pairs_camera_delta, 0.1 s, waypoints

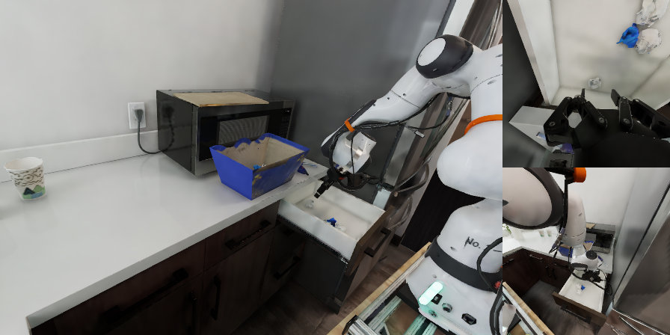R 322 121 1148, -38 69 61, -60 32 -73, 64. Camera 496, 13 -90 -43

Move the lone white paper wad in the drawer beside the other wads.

position x=-14 y=+21 z=+22 rotation rx=-0.3 ry=+0.0 rz=+0.0 grip=-1
